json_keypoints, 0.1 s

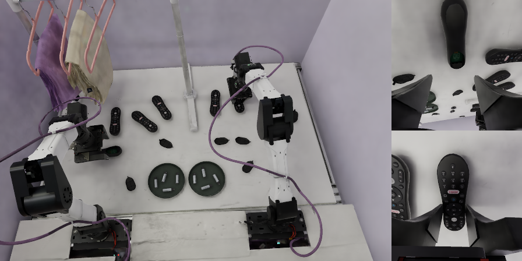R 531 -238 25, 35 6 -93, 13 -99 -1, 40. L 293 313 77, 15 4 -99, 98 10 15, 80. Camera -166 -26 967, 50 -1 -86, -5 -100 -1
{"right": {"points": [488.9, -244.4, 137.0, 527.1, -208.1, 25.1, 535.1, -267.5, 24.6]}, "left": {"points": [275.2, 308.5, 195.3, 341.9, 318.1, 84.2, 243.7, 308.2, 69.2]}}

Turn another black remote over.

{"right": {"points": [488.8, -243.5, 144.3, 527.4, -214.6, 32.0, 533.5, -259.9, 31.8]}, "left": {"points": [262.8, 291.5, 206.8, 357.8, 268.9, 121.0, 266.7, 266.0, 79.3]}}
